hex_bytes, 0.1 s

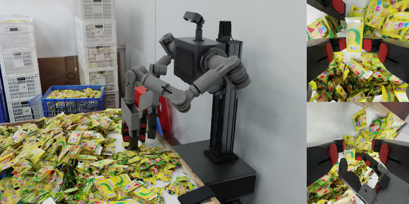R -42 820 1629, -6 77 -64, 46 -54 -70, 106. L -135 855 1588, -4 98 17, 33 17 -93, 28. Camera 883, 0 34 94, 100 0 0

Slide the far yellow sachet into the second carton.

7AF7EC7938067D17B100C800800800800800800D42
